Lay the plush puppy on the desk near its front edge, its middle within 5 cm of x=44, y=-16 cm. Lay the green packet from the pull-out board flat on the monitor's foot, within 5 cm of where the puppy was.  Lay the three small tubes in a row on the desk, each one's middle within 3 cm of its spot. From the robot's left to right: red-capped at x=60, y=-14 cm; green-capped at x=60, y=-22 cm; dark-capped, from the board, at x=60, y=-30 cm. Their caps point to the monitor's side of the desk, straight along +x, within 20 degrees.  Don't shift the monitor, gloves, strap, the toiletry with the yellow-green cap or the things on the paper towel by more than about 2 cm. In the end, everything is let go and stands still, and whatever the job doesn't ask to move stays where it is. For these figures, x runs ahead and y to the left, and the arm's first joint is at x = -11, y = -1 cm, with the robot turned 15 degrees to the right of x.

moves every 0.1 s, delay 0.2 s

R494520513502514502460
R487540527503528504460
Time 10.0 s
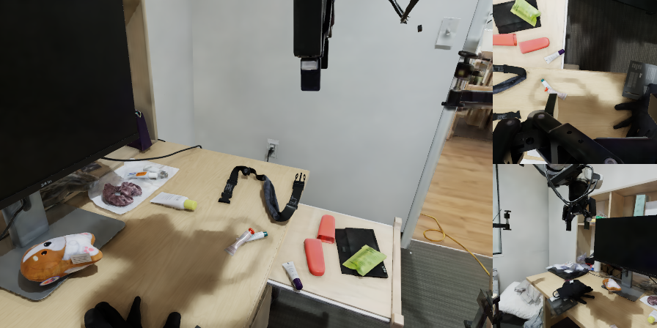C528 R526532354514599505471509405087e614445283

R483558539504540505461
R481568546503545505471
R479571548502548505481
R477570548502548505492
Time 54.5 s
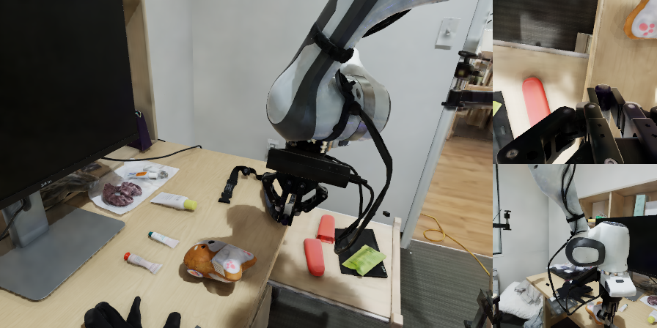C528 R528611389487599499403487521017e577462323

R442511532495548492490
R440512534495549492490
R439511535495549493490
R438510535496549493490
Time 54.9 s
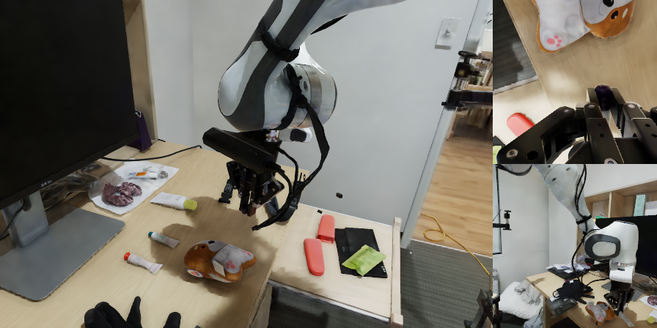C528 R509610394489599500424491564017e566469322

R437510535496550494490
R436510535497550494490
R436515535497550494490
R437521536498550494490
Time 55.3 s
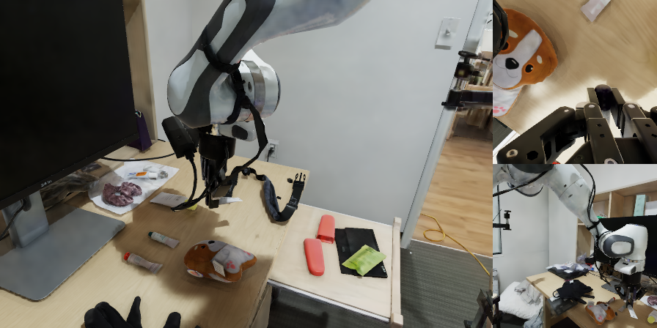C528 R487611403494600501467497595017e553484324

R448536532498547495490
R457549530500543495490
R468547526501529498490
R475538524502517500490
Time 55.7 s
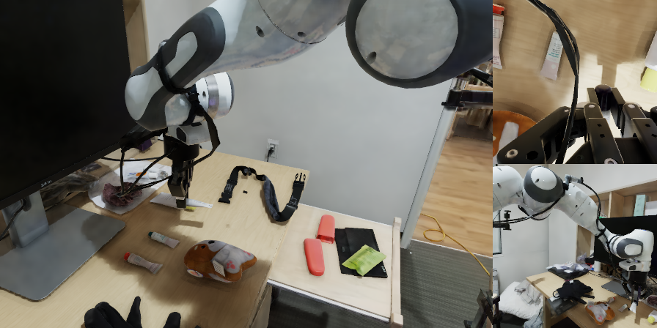C528 R471619409500600499515501599017e544505327

R480517520502509502490
R493506515500507501490
R501499513499506500490
R504498512499506500490
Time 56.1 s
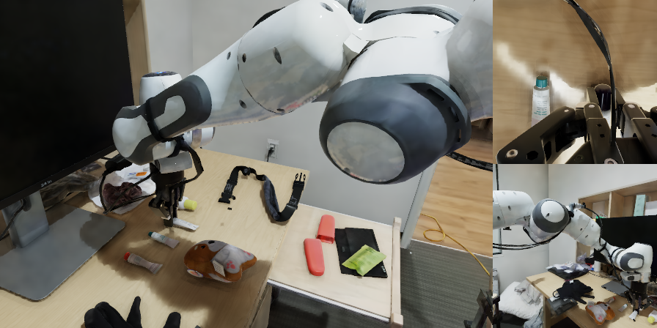C528 R464632412501600501529499596017e543525331

R507498510498506500490
R509498510498506499490
R510498509498506499490
R510498509498506499490
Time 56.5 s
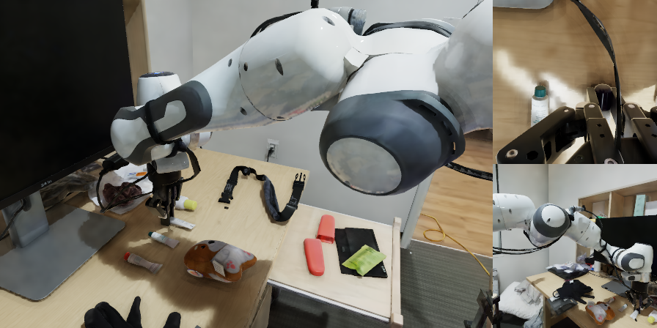C528 R462633413500600502530498596017e543529332

R509498508498504499490
R506498506
R502498502
R498499499
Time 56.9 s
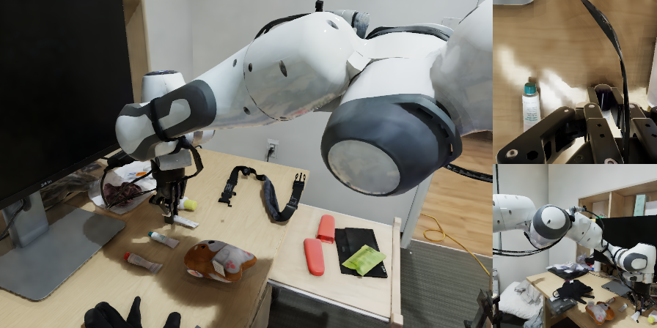C528 R464632415501600500533499594017e545530334

R497500497
R498501497
R501501499
R502500501
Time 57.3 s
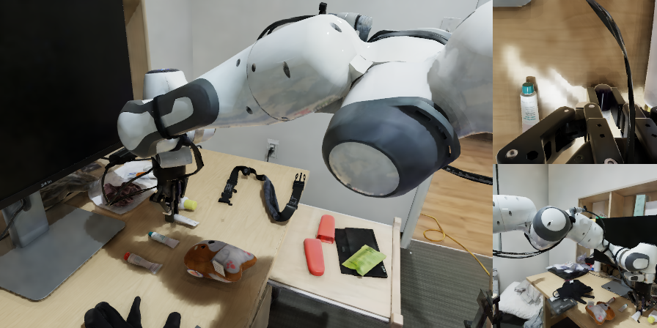C528 R464632415500600499534501594017e545531335

R502500501
R502499501e497496496
hold
hold
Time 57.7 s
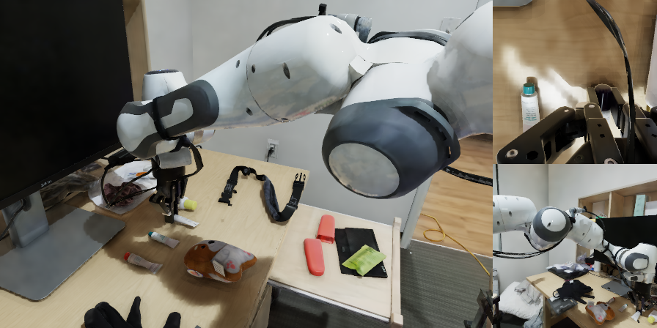C528 R464632415501600500534500594017e545531335

hold
R499500498
R499500498500500501519
R500499499500500501519
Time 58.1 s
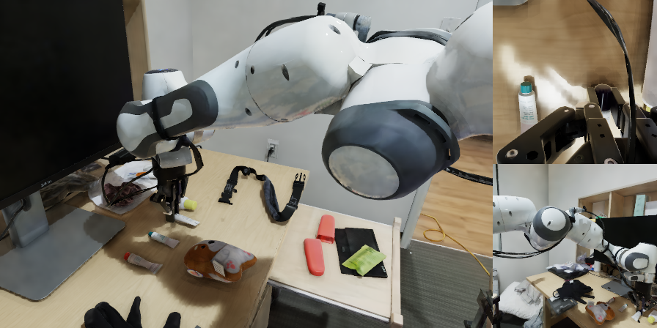C528 R464632415501600500534499594017e545531334

R501490500500500500519
R502481501500499500510
R503463500500497500500
R505448498499495501500
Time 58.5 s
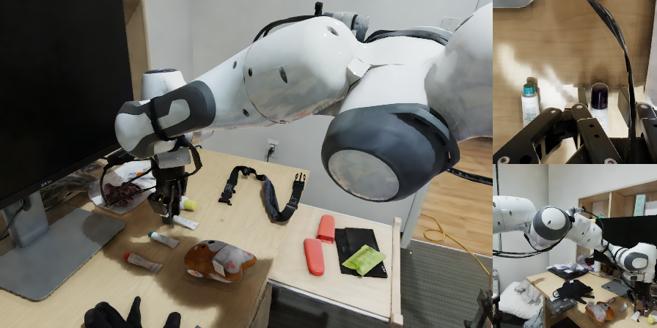C528 R464632415501600500535499594035e545531334

R525442493498491500500
R527453490498492500500
R545457485497489500500
R563473481498486500500
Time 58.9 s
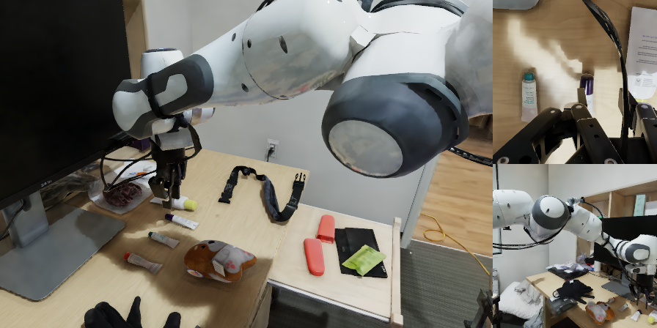C528 R465620418501600502529497596036e544521332

R581485477498483500500
R593492472498482500500
R599496467497481500500
R599495464497480500500
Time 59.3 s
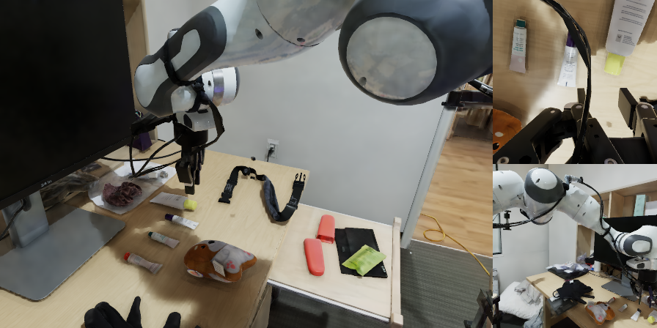C528 R480612419501600503516497599036e545502328

R596493463498479501500e535431481
R592491464498478501540
R589490466499478502540
R587490467499478502537
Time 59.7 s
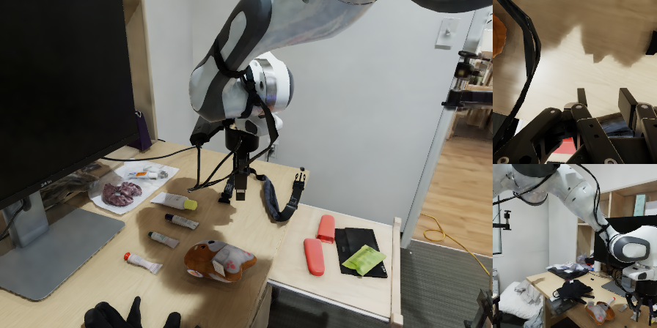C528 R505613416502600501501499600036e551487325

R585490469499478503527
R585490471499478503518
R584490473499478503508
R583489474500478503500
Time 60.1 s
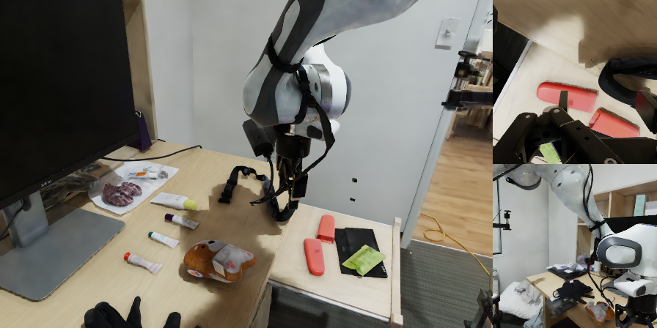C528 R533613412503600501481500598068e559475323

R582489475500478503500
R577500476500477503500
R572511477500477502500
R551536480501477502500
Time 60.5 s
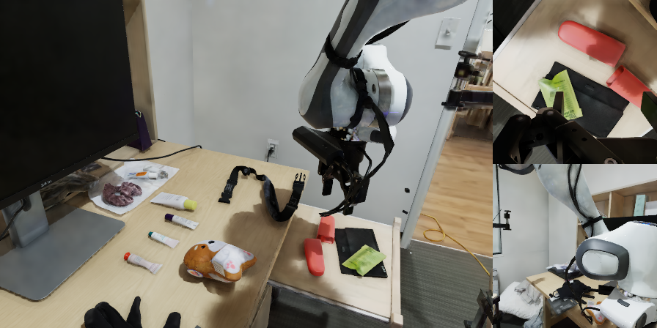C528 R563614407502600500462501592076e571467325

R532556484501477502500
R511548489501482502500
R501534494501488500500
R495516500501493500500
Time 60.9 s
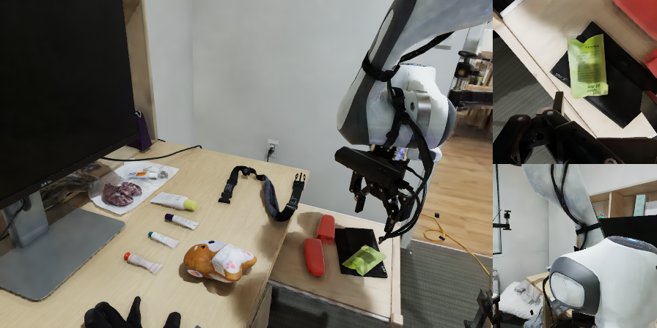C528 R582623402500600499444501583076e579467331

R490503505502495501500
R489498507502496502500
R491497506502497502500
R494498503502498502500
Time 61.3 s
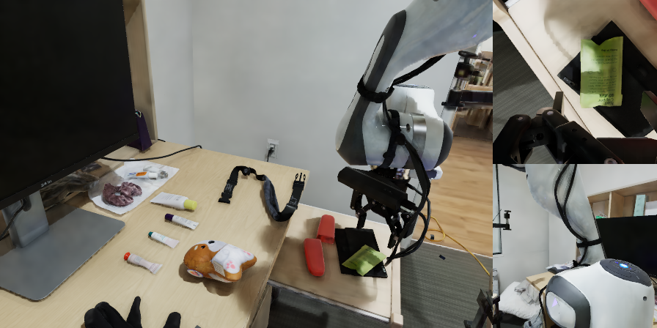C528 R583629400502600499440502580076e578471336

R497498501
R500498499
R500498498
R500498498
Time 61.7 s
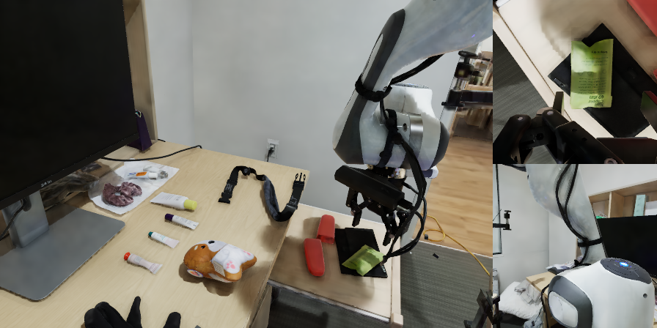C528 R581629402500600501438500578076e578471336

R499498498
R500498497
R500498497
R501499497
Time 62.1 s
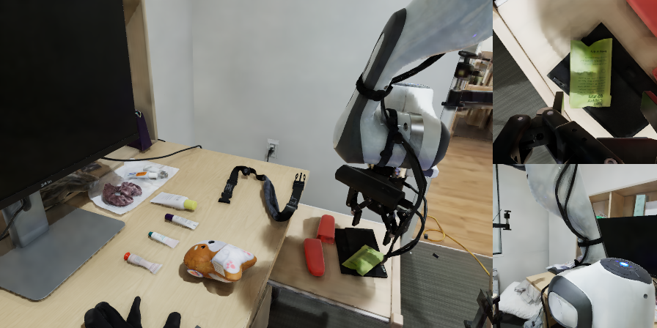C528 R581629402500600501438499578076e579471336

R501499497
R501500498
hold
hold
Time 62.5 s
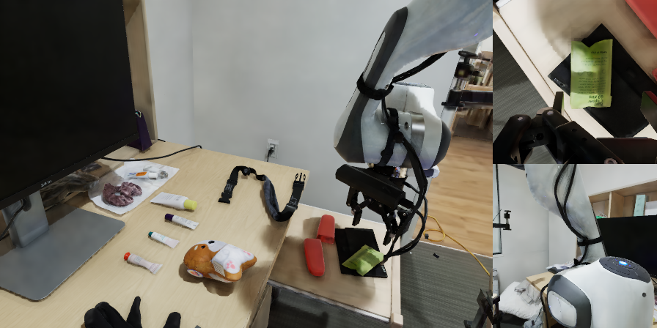C528 R581629401499600501438499578076e579471336

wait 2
R501515501
R502528501
R503534501
R505540502
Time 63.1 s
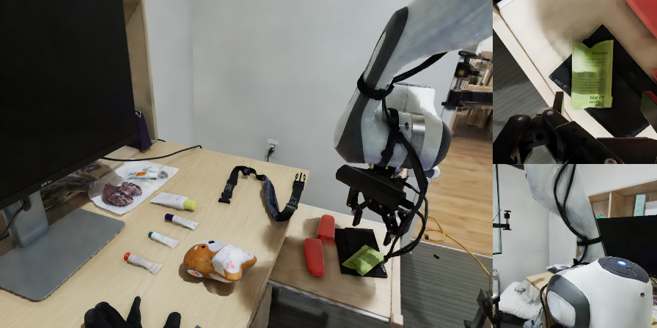C528 R581629401499600501438499578076e579471337

R504540505
R501537508
R500533509
R499527510
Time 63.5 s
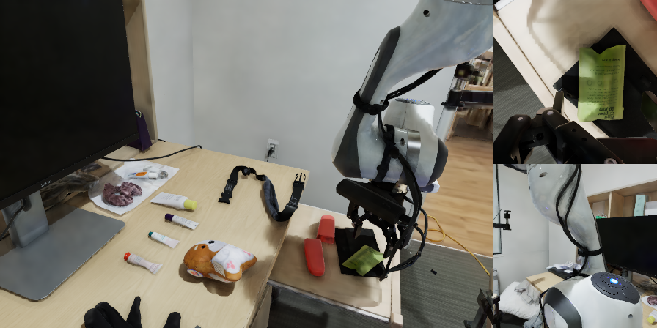C528 R582637399499600501438499578076e579475341

R499524509
R499522509
R499521508
R500521508
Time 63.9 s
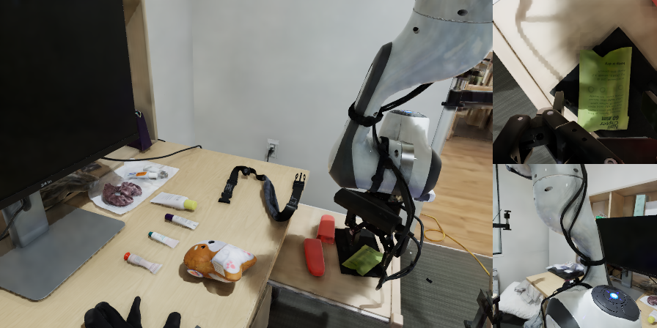C528 R582642399500600501438499578076e579480344

R500521507
R500519507
R500517507
R500514507
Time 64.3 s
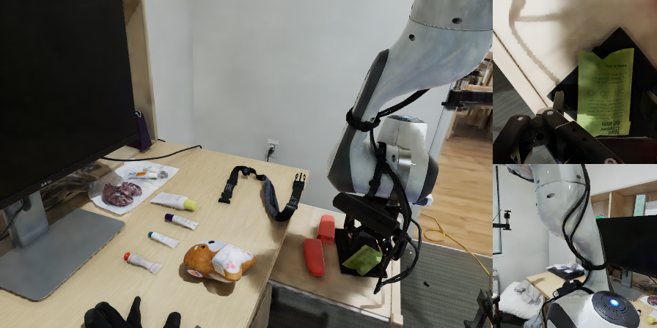C528 R582645400500600501438499578076e579482346

R500512506
R500511506
R499511506
R500510505
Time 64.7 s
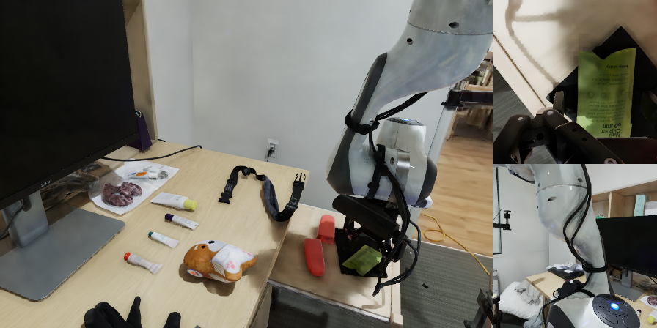C528 R582646400500600501438499578076e579483347

R500509504500500499460
R500505502500500499460
R500502501500500500460
R500499500500500500460
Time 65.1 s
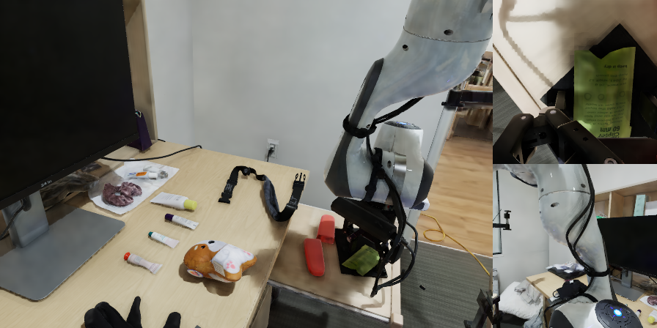C528 R582648401500600501438499578073e579485348

R500499499500500500460
R500499499499500500460
R500499499499500500460
hold
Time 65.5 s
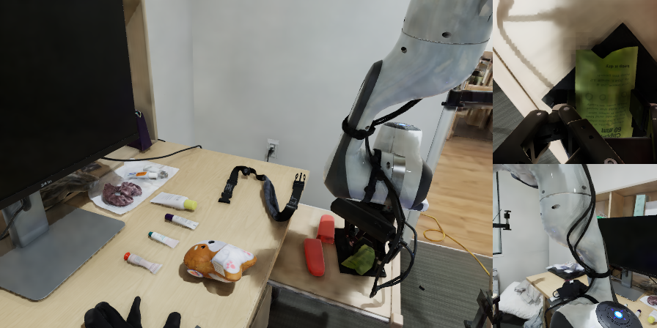C528 R582649401500600501438499578054e579486349

hold
hold
hold
hold
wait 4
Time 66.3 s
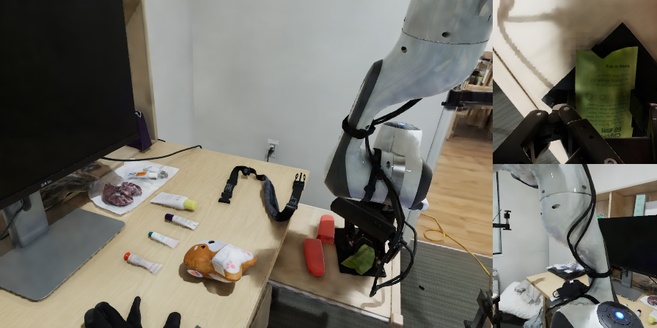C528 R582649402500600500438499578054e579486349

hold
hold
hold
hold
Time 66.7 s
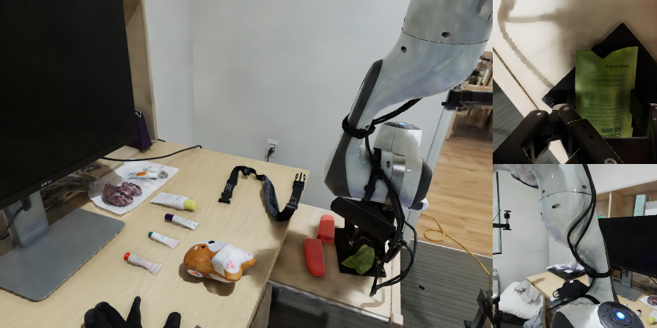C528 R582649402500600500438500578054e579486349

R500488499
R499476499
R499453500
R497433499
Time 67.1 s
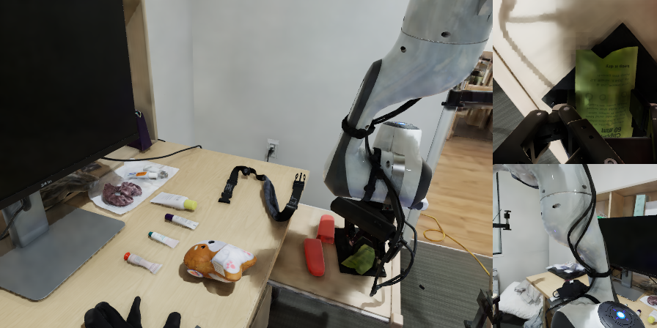C528 R582648402500600500438500578054e578485348

R495413497501500501490
R493401493501499503490
R479401486501497504490
R467405480501495506490
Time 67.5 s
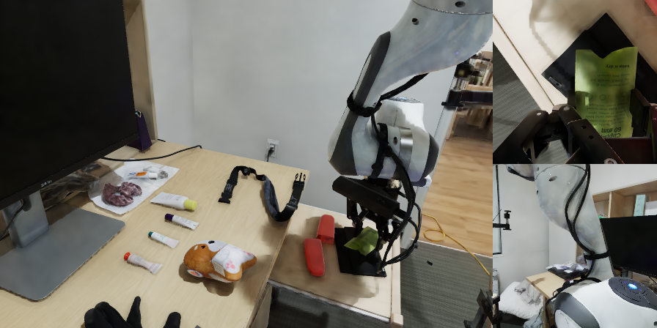C528 R582634405502600500436501577054e577476340

R445429473501494506490
R428452469502493507490
R418475468502493506490
R415489471502492505490
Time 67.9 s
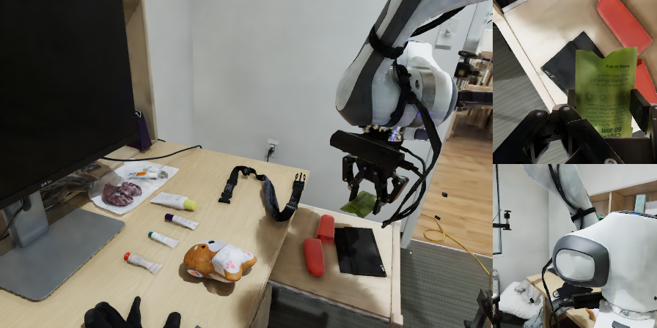C528 R574611404498600501432498574054e582461325

R414497474503492504490
R414498480504493504490
R412498486505493505490
R411499490505494505490
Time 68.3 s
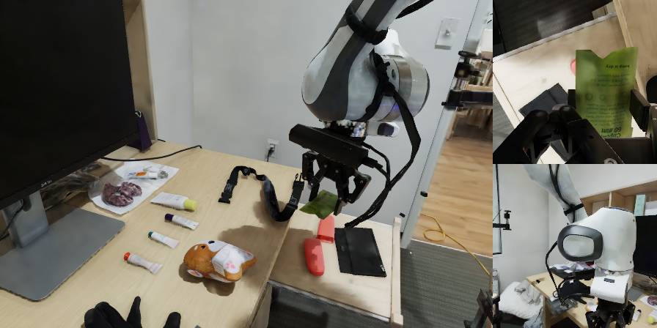C528 R546605393492600501425493566054e580458316

R410501492505494505490
R409503492505494505490
R407504492505494505490
R406505492505494505490
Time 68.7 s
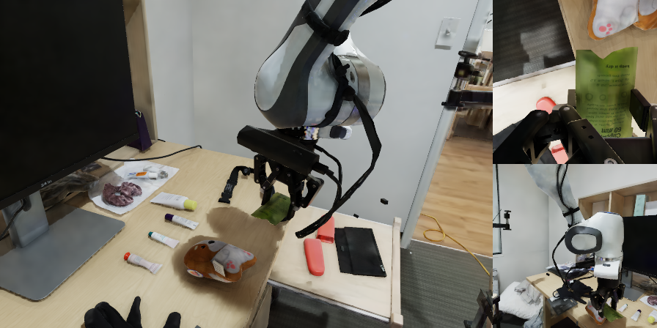C528 R520603386488599503419489558054e573460313

R405505492505494506490
R404505492505494506490
R404505492506494505490
R404505492506494505490
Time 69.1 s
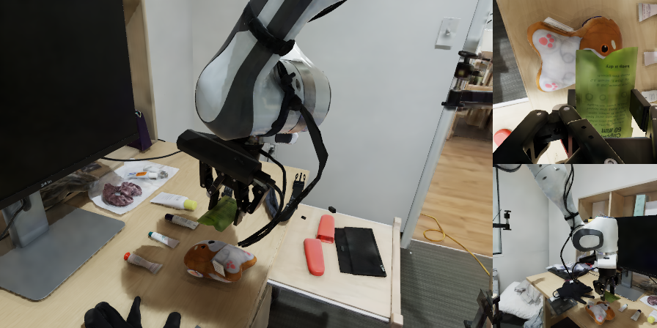C528 R497603381484599504416484551054e566464312

R403506491505493505490
R402506490505493505490
R403510492504493504490
R402514494504493504490
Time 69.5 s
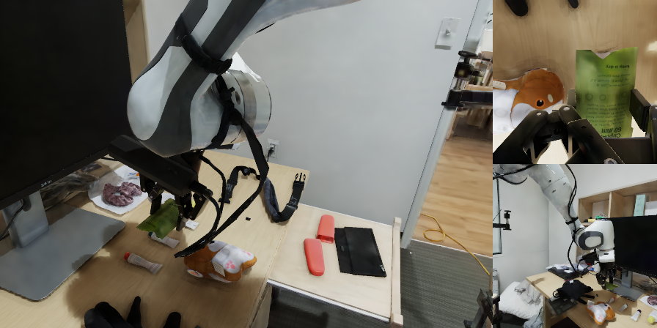C528 R467603374478597508412477542054e554473310

R403525498504495504490
R404535502503496503490
R412546507502498502490
R418553511
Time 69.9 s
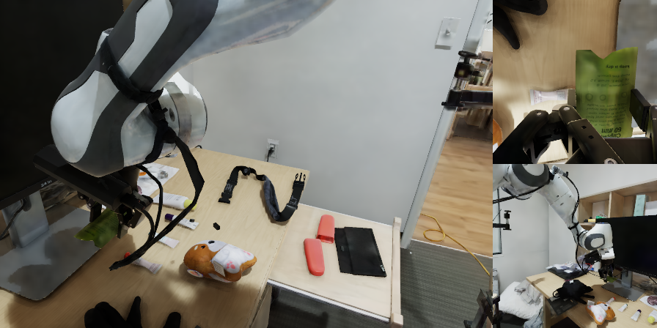C528 R442606370474596509410473534054e544486309

R434551513
R443543517502501504490
R453523517502501506490
R465510515501501506490
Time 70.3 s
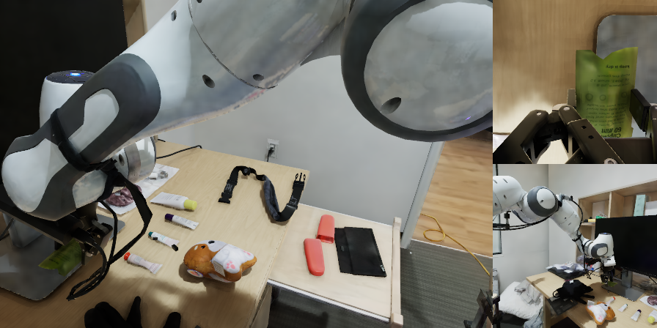C528 R426622369478597508408476532054e535509311

R478505512501502505490
R486505510500502503490
R491506507500502503490
R493506506500502502490
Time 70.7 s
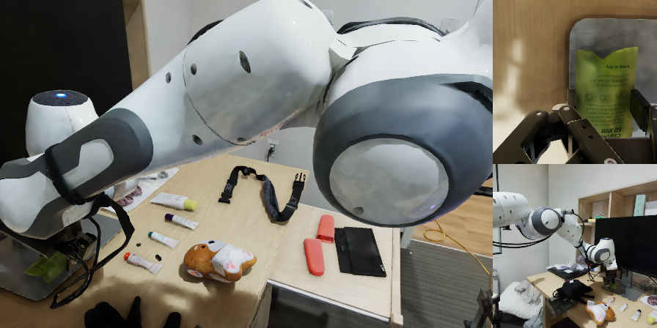C528 R417627371474596510409472531054e534525314

R494505506500502502490
R495503506500502502490
R495501506500502502490
R496500506500502502490
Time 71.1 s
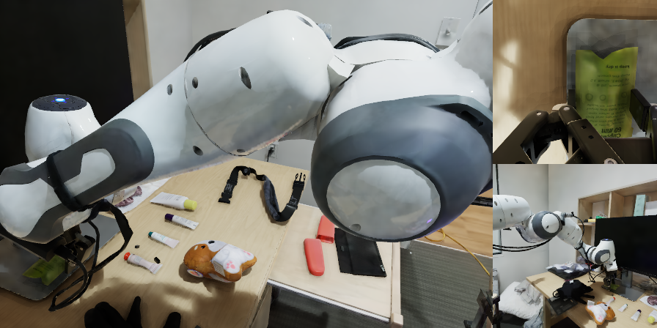C528 R417629371474596510409472531054e534528314

R496499506499503502490
R496500506499503502490
R497500505
R498501503
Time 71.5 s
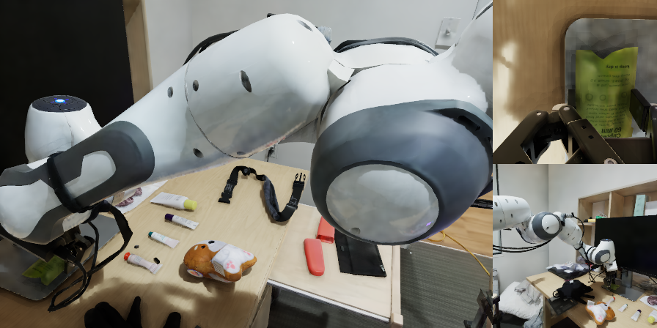C528 R416629372474596510409472531054e534529314

R498501500
R498501498
R499500498
hold
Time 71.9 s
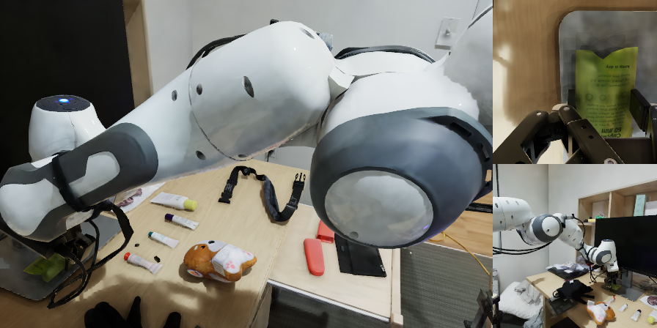C528 R416629373473596511410471533054e534531315

hold
hold
hold
R501498500500499500521
R501497500500499500521
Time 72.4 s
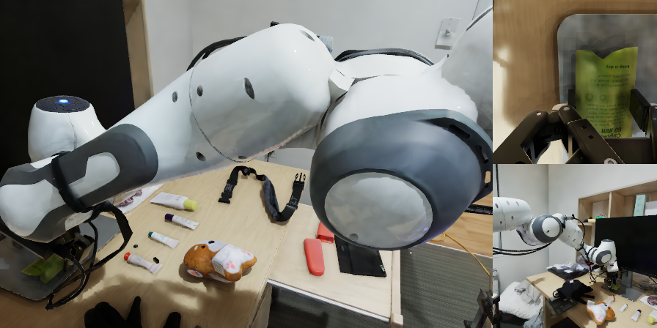C528 R415629373472596510410470533054e535531315

R504491498500499500521
R508484497500499500513
R517472493
R526463490
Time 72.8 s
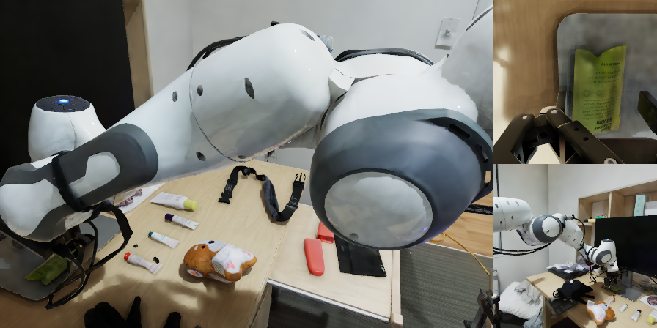C528 R415629373472595510411470533073e535530315

R540451483
R552443476
R546451477500499498513
R556450473499499498513
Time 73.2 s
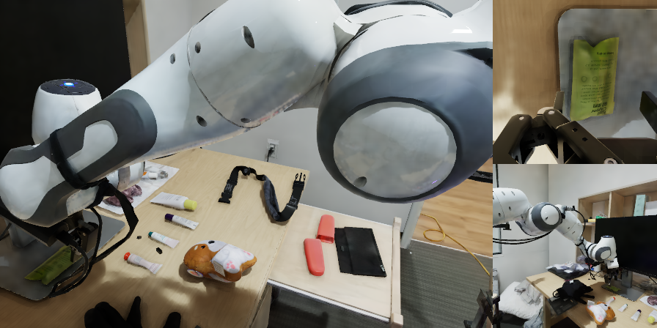C528 R418621373471595511411469533075e535518314

R564450472499499498510
R556463478
R545475484
R533487489
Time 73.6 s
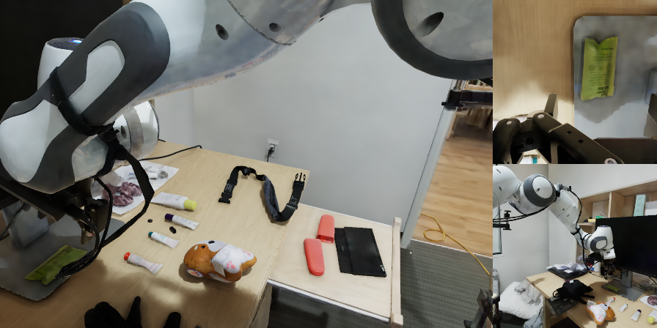C528 R427606368472595510411470533088e538497310

R524496494
R518500497
R514500498
R513500497
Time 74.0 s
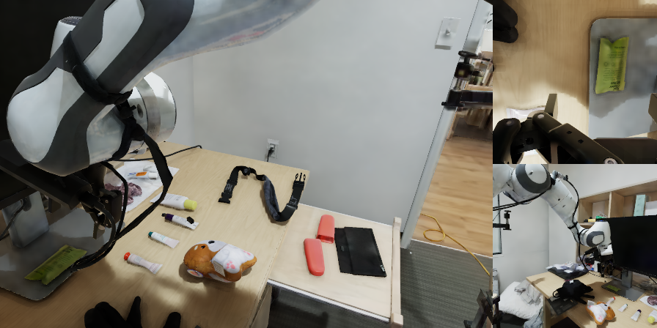C528 R433601365473596509410471533088e542487308

R512501497
R510503497
R506503498
R502503500
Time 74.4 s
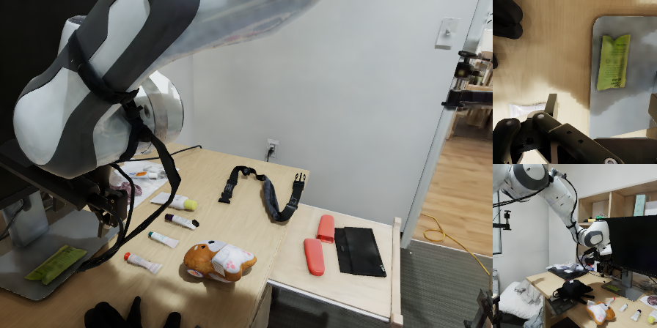C528 R435601365472595511410470532088e543485307

R499502500
R498502501
R497501501
R497501501
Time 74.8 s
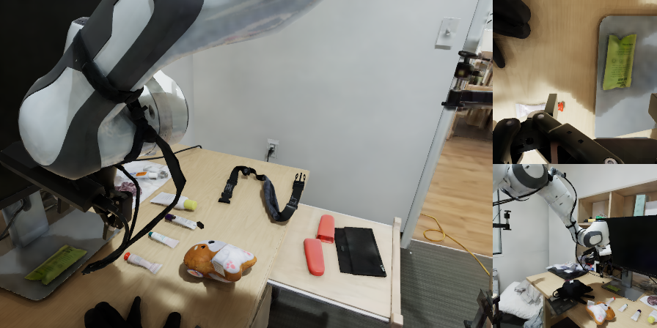C528 R437601365472596510410471533088e544484306

R497501501
R497501501
R497501501
R497501501
R497501501
R497501501
R497501501
R498501501
R498502501
R499502501
R499502500
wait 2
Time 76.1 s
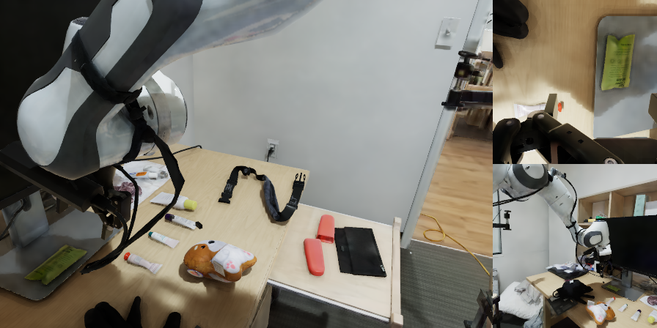C528 R437601365472596510410470532088e544484306

hold
hold
hold
hold
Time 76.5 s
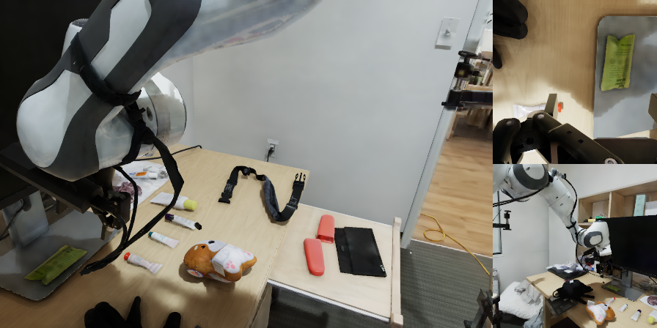C528 R436601365472596510410470532088e543485306

hold
hold
hold
hold
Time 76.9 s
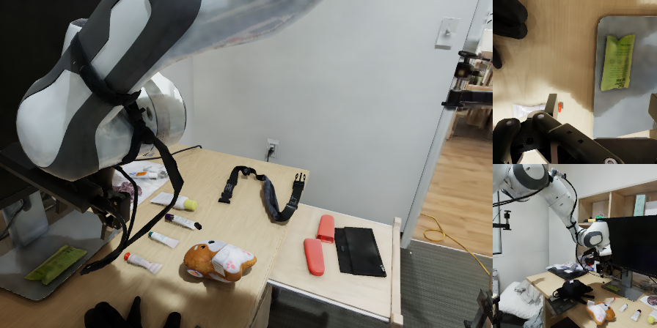C528 R436601365472596510410470532088e543485306

hold
hold
hold
hold
